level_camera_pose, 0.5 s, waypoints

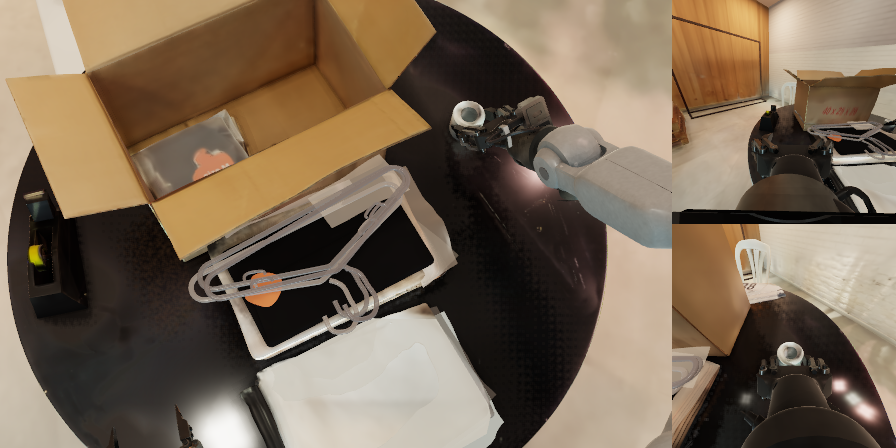R 238 1262 717, -37 71 60, 85 -1 53, 57. L -262 1113 163, -29 33 90, 94 -6 33, 89. Camera 1294, 0 93 38, 100 0 0
R559816429463571560585499553057 L435778291471533590594494533089

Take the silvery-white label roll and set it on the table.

R561809426462571560585501553017
